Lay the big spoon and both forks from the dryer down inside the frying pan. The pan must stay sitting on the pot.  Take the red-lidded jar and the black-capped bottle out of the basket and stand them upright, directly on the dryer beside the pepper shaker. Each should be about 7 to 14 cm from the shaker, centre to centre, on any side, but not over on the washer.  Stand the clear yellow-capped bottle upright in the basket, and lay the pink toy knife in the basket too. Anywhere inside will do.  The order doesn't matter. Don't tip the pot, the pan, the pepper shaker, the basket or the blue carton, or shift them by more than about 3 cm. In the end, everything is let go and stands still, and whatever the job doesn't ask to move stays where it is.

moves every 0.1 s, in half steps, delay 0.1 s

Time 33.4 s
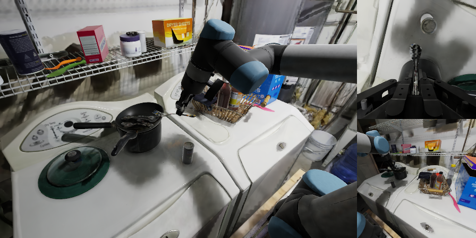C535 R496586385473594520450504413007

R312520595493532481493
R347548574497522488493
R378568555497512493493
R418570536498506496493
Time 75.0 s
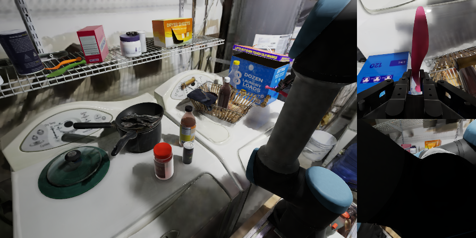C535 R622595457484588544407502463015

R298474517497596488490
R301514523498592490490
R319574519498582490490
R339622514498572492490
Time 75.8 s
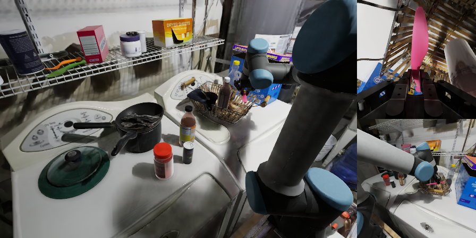C535 R583612461517590540403509522015

R459618488
R473592490
R485568496
R493552499
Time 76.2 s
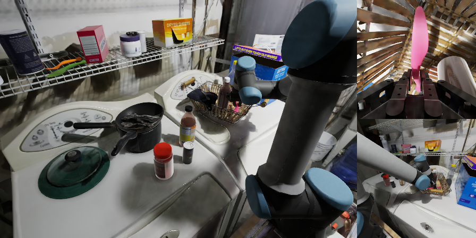C535 R579625460518590540403509524015

R498534501
R498522501
R499512498
R499506498
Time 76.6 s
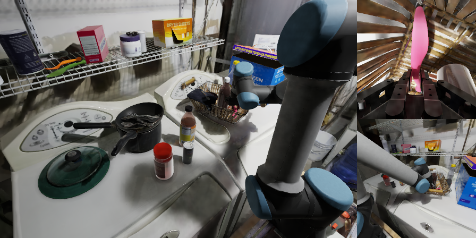C535 R579630460518590540403509524014

R499504498
hold
hold
R499500498498500501514
R499500498500500500509
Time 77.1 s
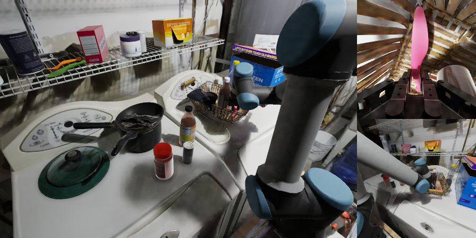C535 R579630460518590540403509524014

R499500498500500500509
R498498501501500502509
R498498501501500502508
hold
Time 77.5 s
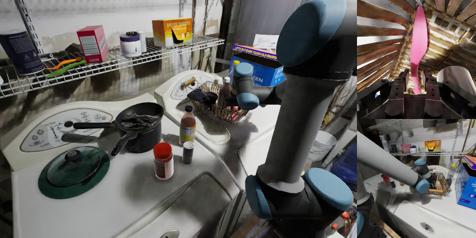C535 R578631460518590540403509524025

hold
hold
hold
hold
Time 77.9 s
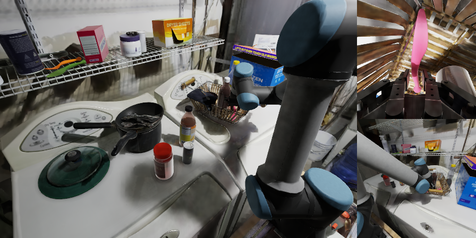C535 R578630460518590540403508524023

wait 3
R505486496498500501500
R506472493496500502500
R514444496495502503500
R521418501493500503500
R530386512492500506500
R542360522490500507500
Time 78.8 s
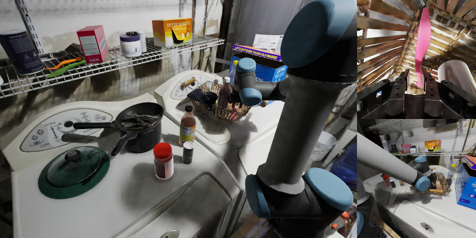C535 R580625459517591539403508524023

R538336548488500508500
R533318571488500508500
R519314597487500510513
R506312616485502511513
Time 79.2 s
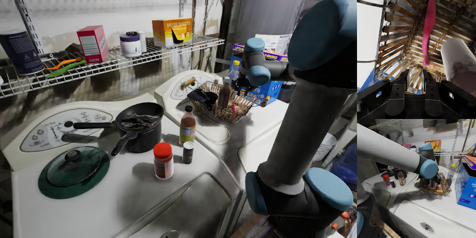C535 R584607464514593534403506524023

R493320631485502511522
R484330640485502511522
R480348635485500511526
R477366630485500511519
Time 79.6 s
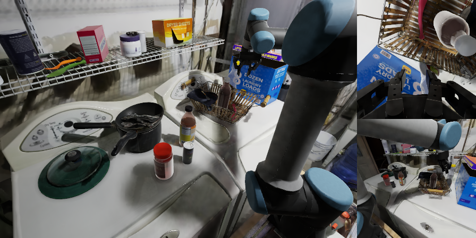C535 R584584480510595529403503525039

R477392617488500508515
R479414605492500506511
R484452583495500503505
R487482566
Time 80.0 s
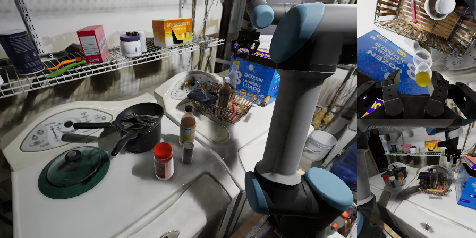C535 R583570494507597525403500525056

R490498544
R490506527
R492506515
R493506508
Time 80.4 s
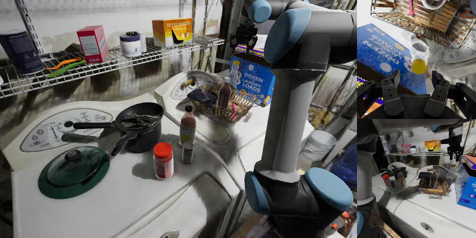C535 R582568500506597524403500525056

R494504505
R495504503
R495504503
R496504502
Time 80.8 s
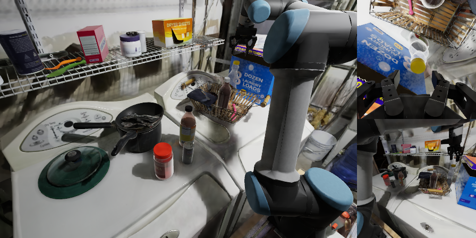C535 R581568501506597524403500525056

hold
hold
hold
hold
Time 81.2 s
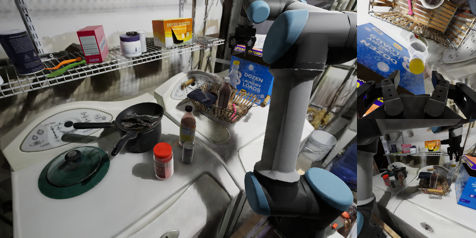C535 R581569501506597523403500525056

hold
R501512502
R501524506
R502542510
R502556514
R502562514
R502564514
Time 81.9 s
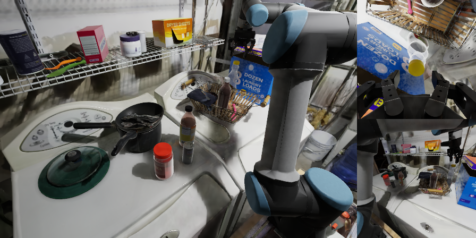C535 R581572502506597524403500525056

R504556514
R503550512
R503536507
R504526505
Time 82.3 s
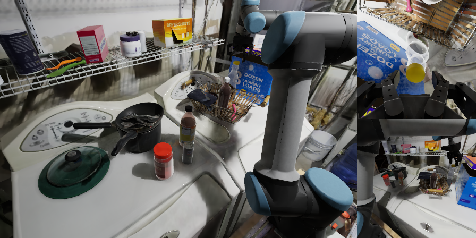C535 R581579504506597524403500525056

R504516503
R503510501
R503508501500500500460
R503506501500500500460
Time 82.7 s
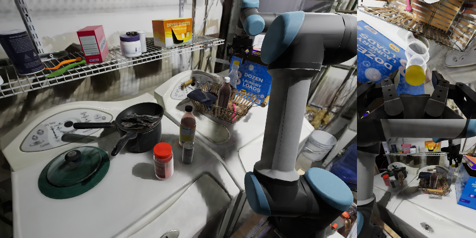C535 R581581505506597524403500525056

R503504501500500500460
hold
R502500499500500500460
R502500499498500501467
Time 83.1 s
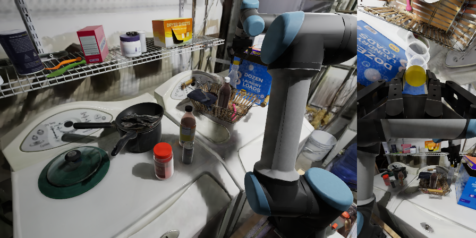C535 R581581505506597524403500525034

R502500499498500501466
R502500499498500501466
hold
hold
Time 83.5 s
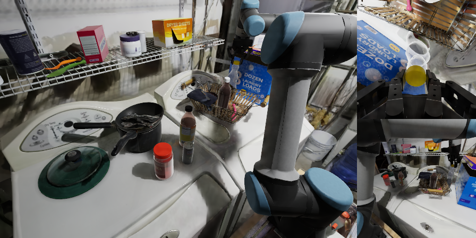C535 R582581505506597523403500525034

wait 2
R499484503
R498470505
R497438512500498500490
R498410519
R493374523501494502490
R488346526501494502490
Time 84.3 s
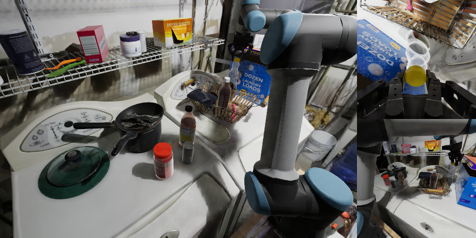C535 R582576506506597523403500524034

R473336517501488502490
R461332505503484501490
R435356480502478499490
R416382458502474499490
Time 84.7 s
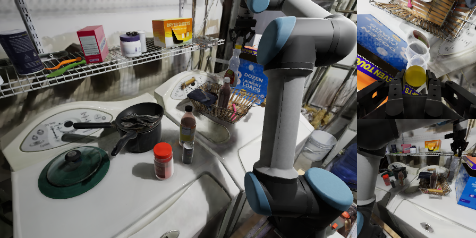C535 R580558509505597523402500520034

R399430439502470499490
R386468426501466502490
R382520418503464501490
R381564417501460502490
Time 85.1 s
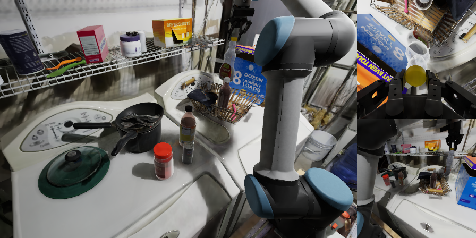C535 R569550503502597523400500509034

R404604422503458501490
R426630427503456501490
R456630439503460501490
R479622450503464501490
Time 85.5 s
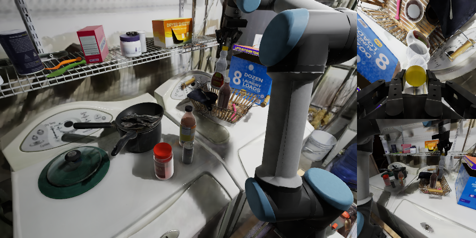C535 R558562494498597523400500492034

R492598464503472501490
R499574474503478501490
R501552484503486501490
R500536491503492501490
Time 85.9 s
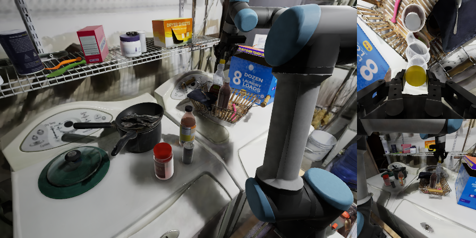C535 R556577489495597523402500478034

R500518496
R499506498
R499496498
R499492498
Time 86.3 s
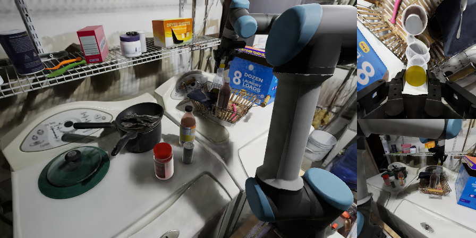C535 R556581489494597523403500477034

R499492498
R499492498
R499492498
R500494500
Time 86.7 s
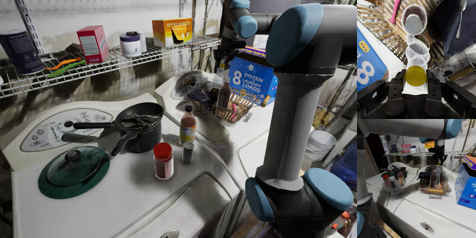C535 R556580489494597523403500477034

hold
hold
hold
R500498500500500500521
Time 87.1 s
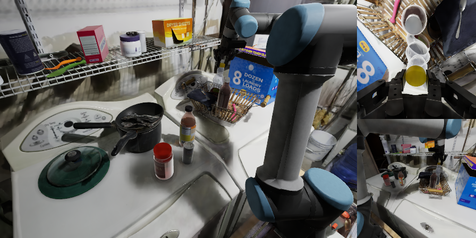C535 R556580488494597524403499477034

R500498500500500500521
R500498500500500500521
R500500500500500500521
R500500500500500500521
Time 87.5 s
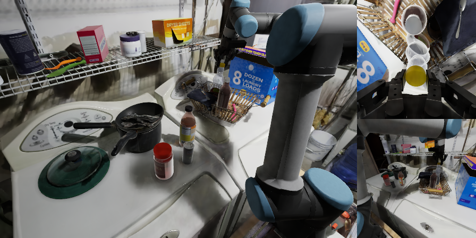C535 R556580488494597524403499477041

R500502500500500500506
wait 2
R501488497
R502474495
R503446488500500500509
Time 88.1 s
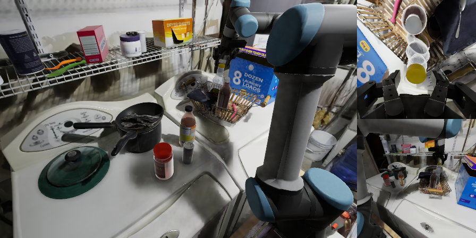C535 R556579488494597524403500477054

R505424482500500500509
R505412478500500500525
R506406475500500500525
R505418478500500500527
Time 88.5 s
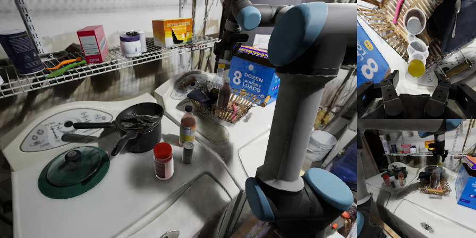C535 R557571487494597524403500477061

R503432483500500500522
R501454488500500500515
R501472493500498500506
R500486496
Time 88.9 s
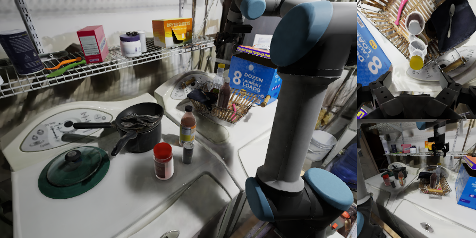C535 R557563485494597524403500477084

R501494497
hold
hold
hold
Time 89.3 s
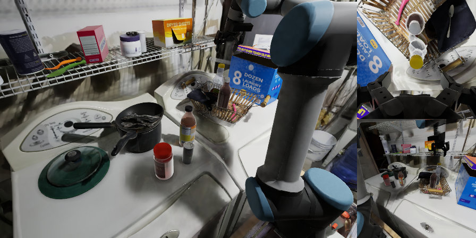C535 R557562484494597524403500476085

hold
hold
hold
hold
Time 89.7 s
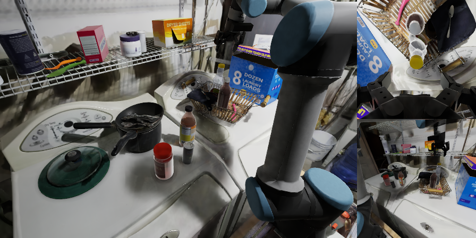C535 R557561484494597524403500476085

hold
hold
hold
hold
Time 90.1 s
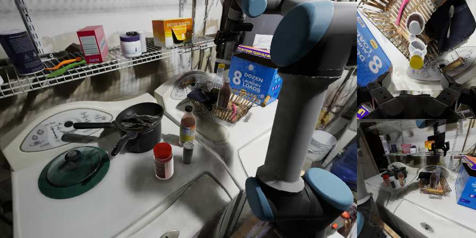C535 R557561484494597524403500476085

hold
hold
hold
hold
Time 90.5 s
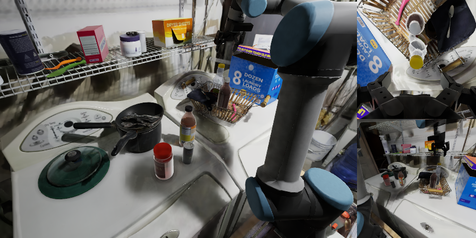C535 R557561484494597524403500476085

done
